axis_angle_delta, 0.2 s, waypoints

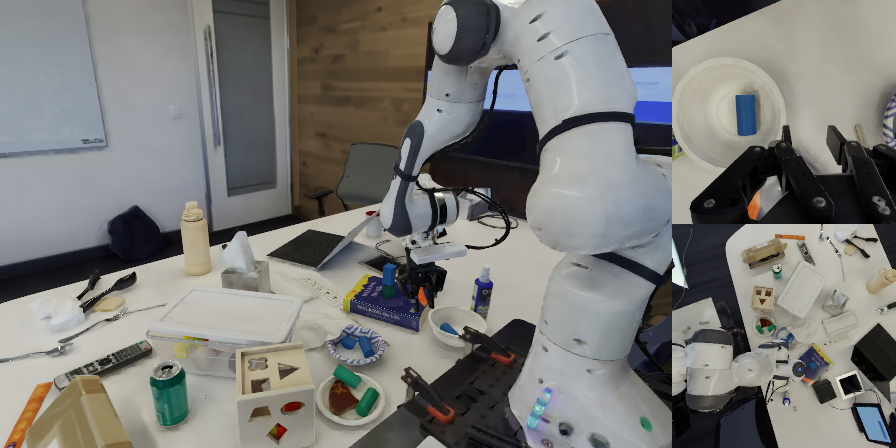R 388 -214 117, -23 2 -97, 42 90 -8, 40. Camera -98 565 661, 69 -64 -34, -67 -74 2

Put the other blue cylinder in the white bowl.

position: 2.0 3.6 0.0; rotation: -0.98 -0.16 -0.14 6.9; gripper: 4.1
